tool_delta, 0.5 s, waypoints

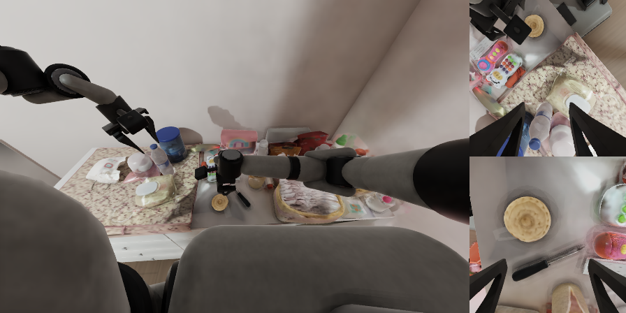R -42 497 320, -9 100 1, -17 -2 98, 89. L -253 270 308, 30 95 -5, -61 14 -78, 47. Base. Camera 604, 0 72 70, 100 -1 0

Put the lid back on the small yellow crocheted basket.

R517468531500500500501 L501499500500500500501 B500500501
